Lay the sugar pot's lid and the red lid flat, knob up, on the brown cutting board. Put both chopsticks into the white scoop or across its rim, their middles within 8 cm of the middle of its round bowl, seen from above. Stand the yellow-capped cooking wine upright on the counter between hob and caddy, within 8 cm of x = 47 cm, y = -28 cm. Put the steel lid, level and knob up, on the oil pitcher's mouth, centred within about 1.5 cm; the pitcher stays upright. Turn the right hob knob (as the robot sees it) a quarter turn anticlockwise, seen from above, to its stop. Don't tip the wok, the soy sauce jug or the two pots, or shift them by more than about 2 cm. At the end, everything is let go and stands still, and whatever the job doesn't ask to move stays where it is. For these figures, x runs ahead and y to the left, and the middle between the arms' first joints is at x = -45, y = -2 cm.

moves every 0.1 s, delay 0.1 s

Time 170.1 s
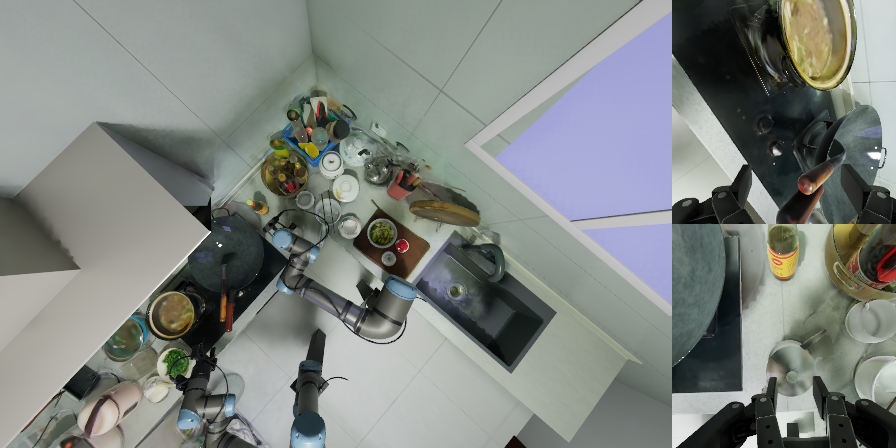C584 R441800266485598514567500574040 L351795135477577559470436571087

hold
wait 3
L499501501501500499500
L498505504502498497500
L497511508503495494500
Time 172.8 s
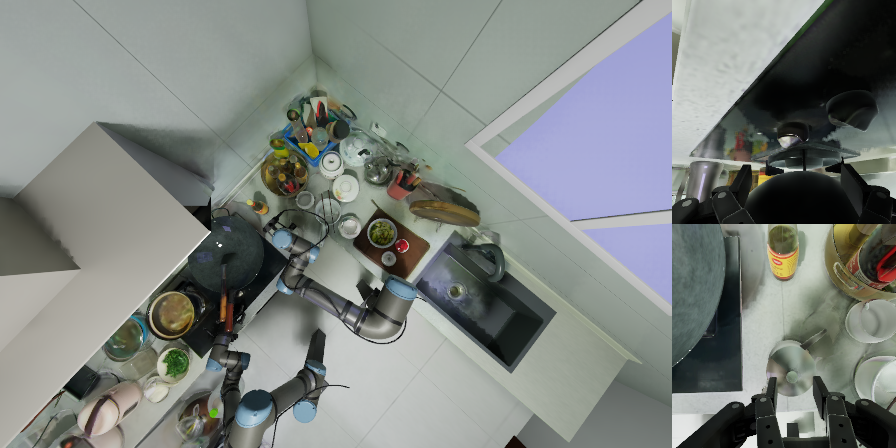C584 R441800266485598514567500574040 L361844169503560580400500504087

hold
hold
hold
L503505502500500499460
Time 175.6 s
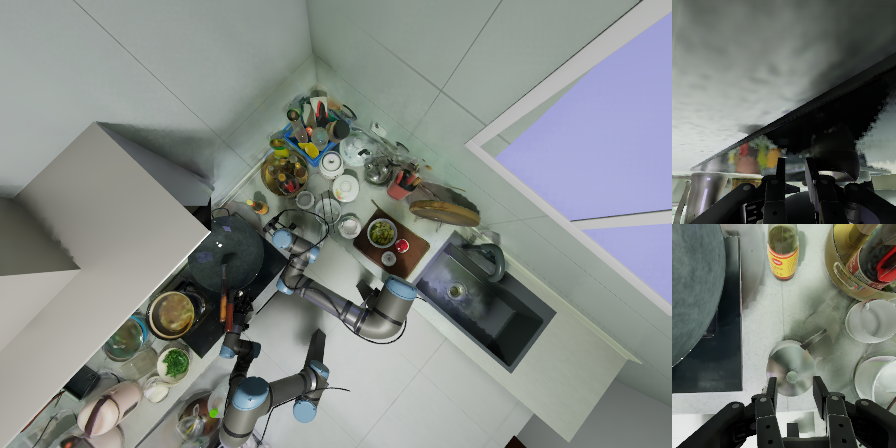C584 R441800266485598514567500574040 L372856179504560580400501504023

L497500504
L497500503
L497499502
L497499503
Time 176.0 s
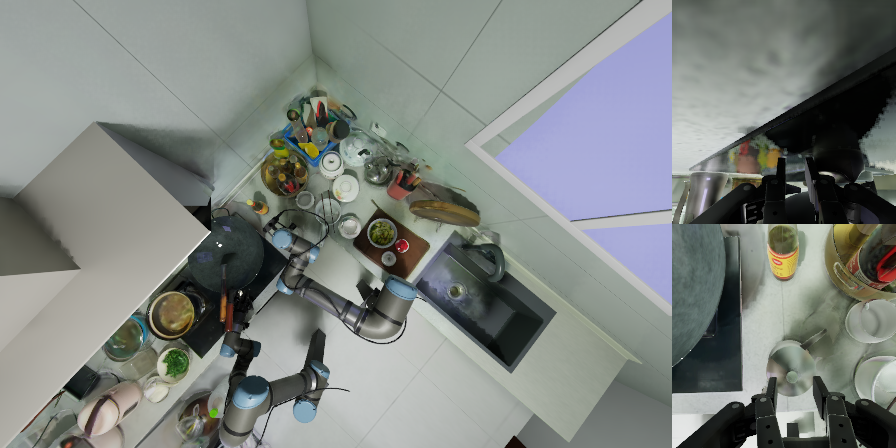C584 R441800266485598514567500574040 L372856180504560580400501504023

L497499503
L497499503
L497499502
L497499502
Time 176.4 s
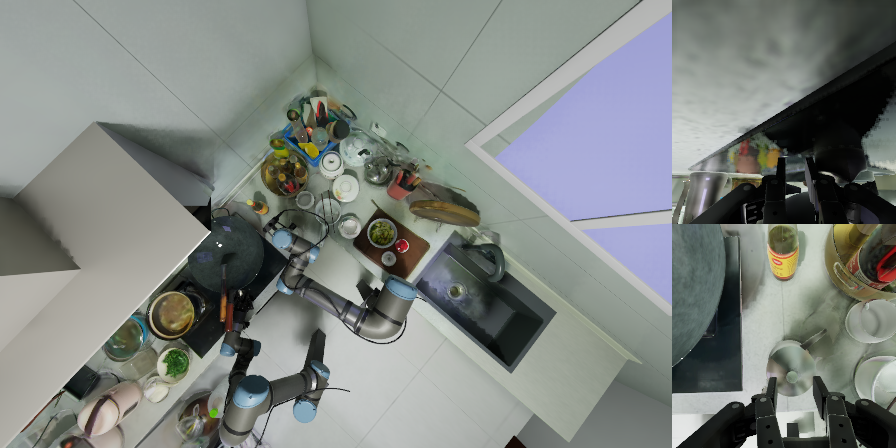C584 R441800266485598514567500574040 L372856181504560580400501504023

L497499502
L497499502
L497499503
L497499503
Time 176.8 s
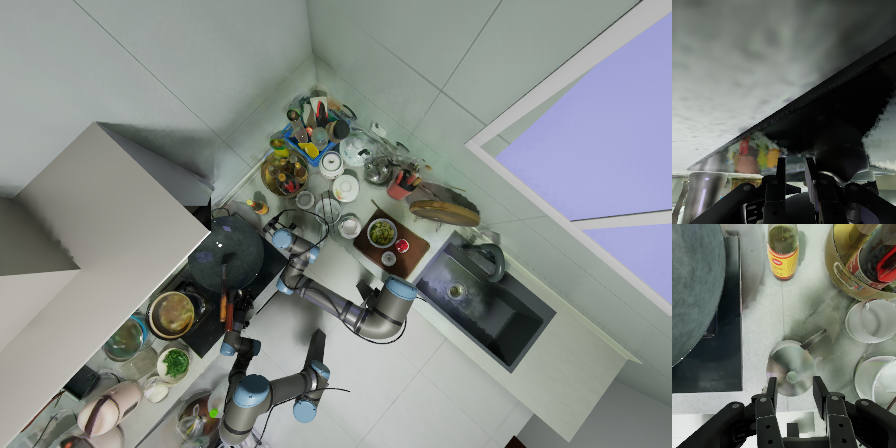C584 R441800266485598514567500574040 L372856182504560580400501504023

L497499503
L497499502
L497499501
L496499500
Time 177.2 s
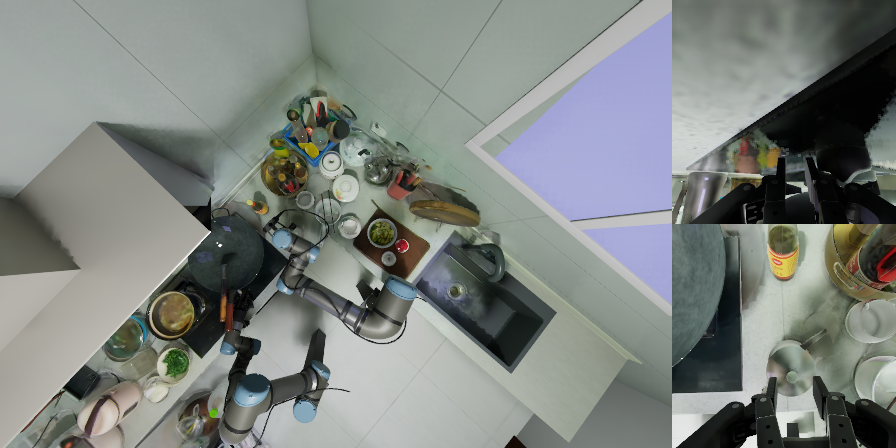C584 R441800266485598514567500574040 L372856183504560580400501504023

L496499500
L496499500
L497499500
L497499499
L496499499
L496499499
L497499499
L497499499
L497499499
L496499499
L496499499
L497499501
L497499503
L497499505
L497499505
L498499505
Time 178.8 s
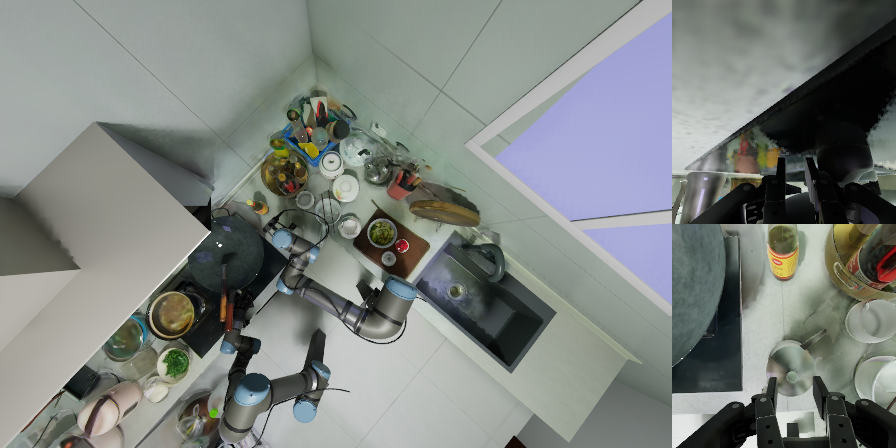C584 R441800266485598514567500574040 L372856184504560580400501504023

L499499504
L499499503
L500499503
L502499503
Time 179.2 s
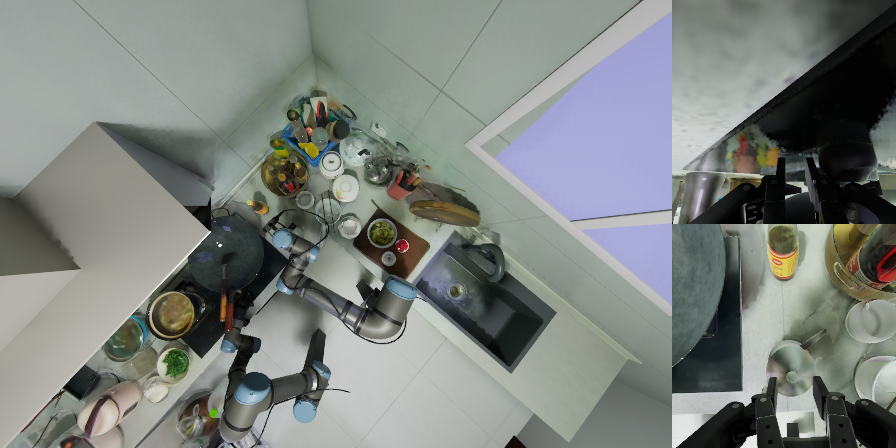C584 R441800266485598514567500574040 L373856186503560580400501504023

L504499502
L505496498
L505494494
L502491490
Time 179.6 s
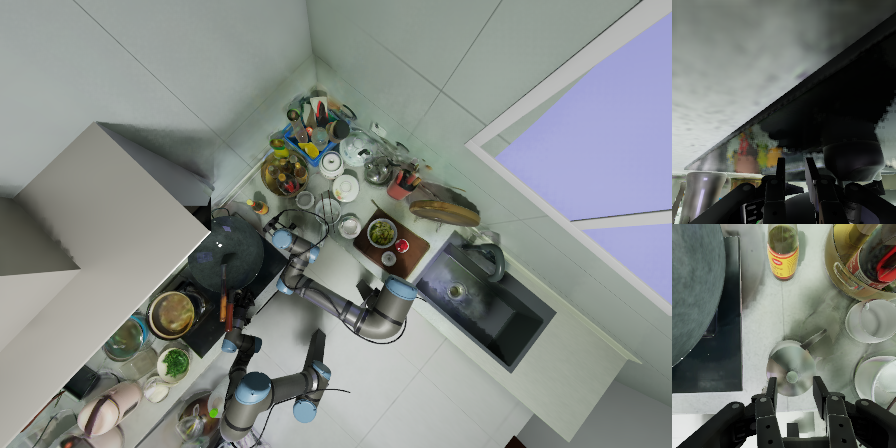C584 R441800266485598514567500574040 L374855186503560580400501504023

L500492487
L499492486
L499493487
L499495492
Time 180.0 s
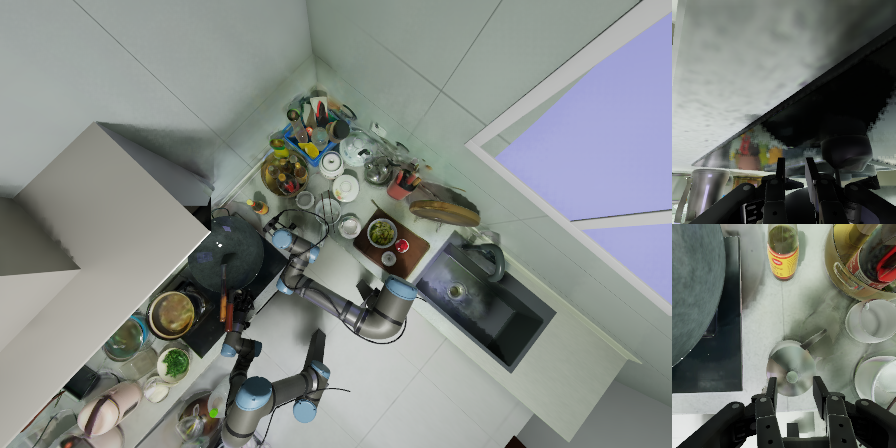C584 R441800266485598514567500574040 L374853181503560580400501504023

L499495492
L500495492
L499494491
L499495492
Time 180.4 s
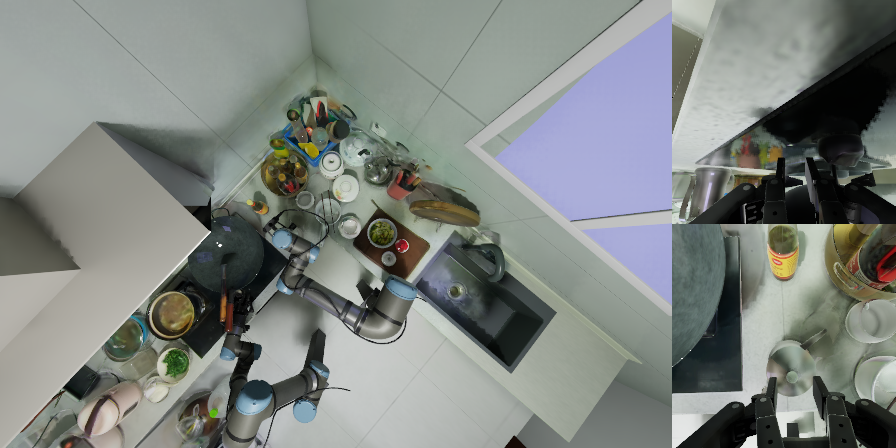C584 R441800266485598514567500574040 L374851178503560580400501504023

L499495493
L500495493
L499495494
L499493492
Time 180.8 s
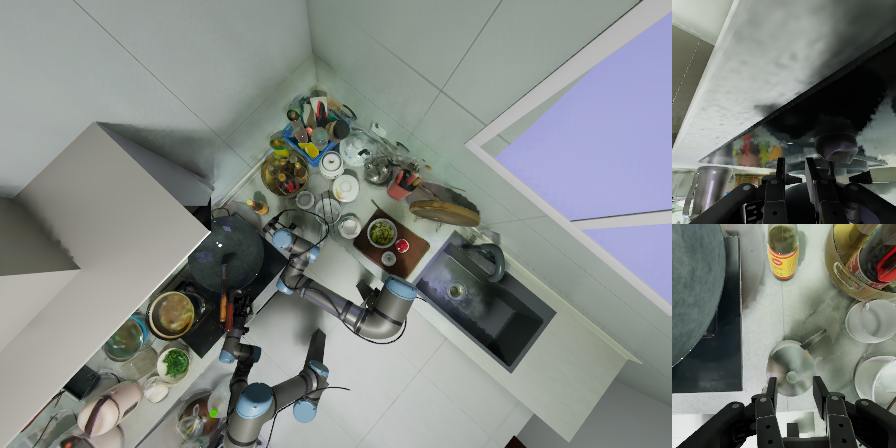C584 R441800266485598514567500574040 L374850175503560580400501504023

L498490491
L498487491
L498486492
L499491495
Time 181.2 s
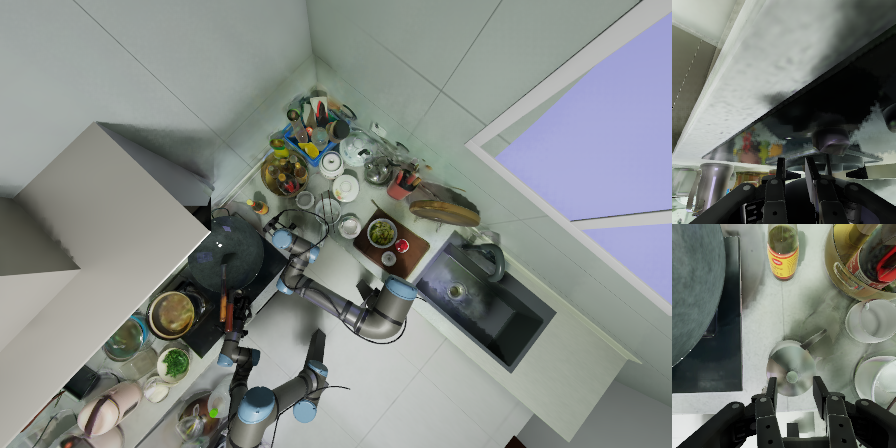C584 R441800266485598514567500574040 L373847172503560580400501504023

L500495498
hold
hold
hold
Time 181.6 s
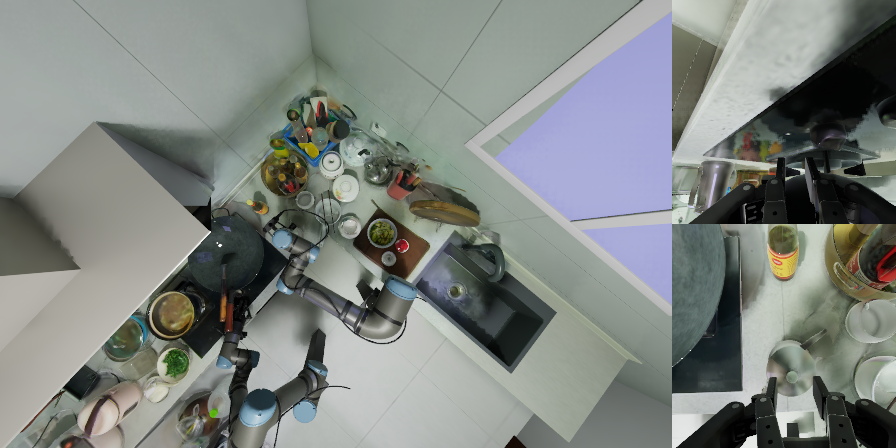C584 R441800266485598514567500574040 L373845171503560580400501504023

hold
hold
hold
hold
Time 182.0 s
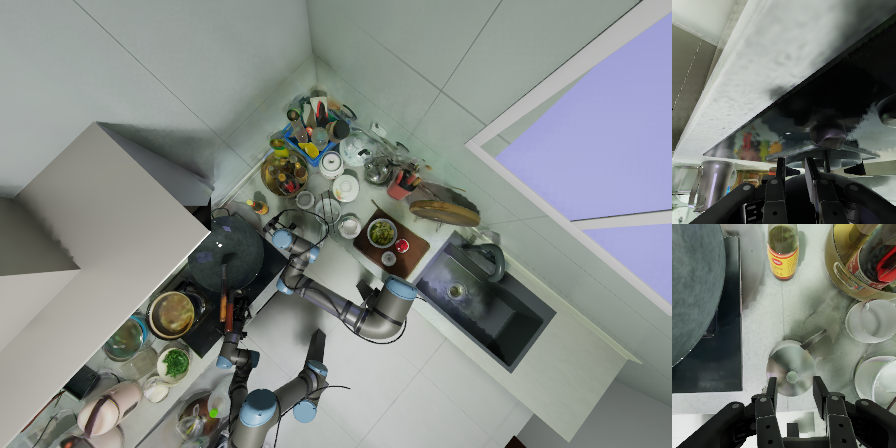C584 R441800266485598514567500574040 L373845171503560580400500504023

hold
hold
hold
hold
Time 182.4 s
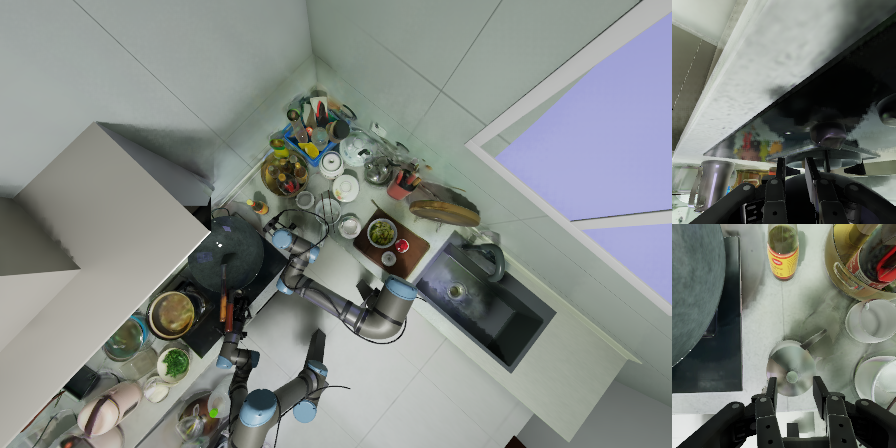C584 R441800266485598514567500574040 L373845171503560580400500504023

hold
hold
hold
hold
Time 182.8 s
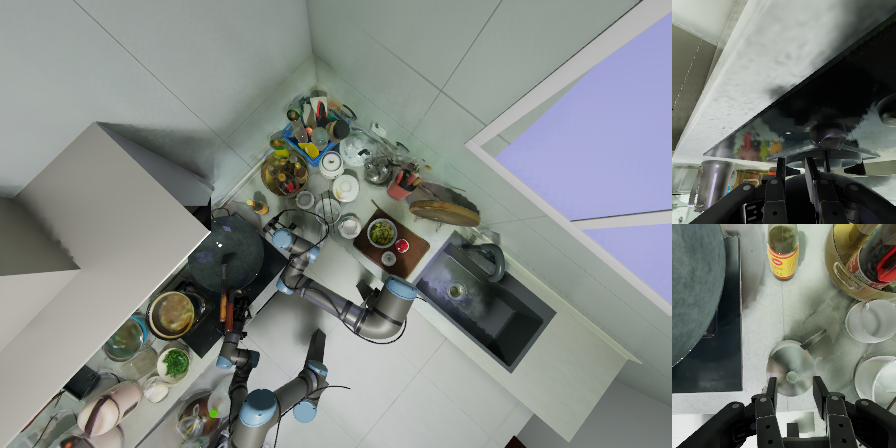C584 R441800266485598514567500574040 L373845171503560580400500504023

done
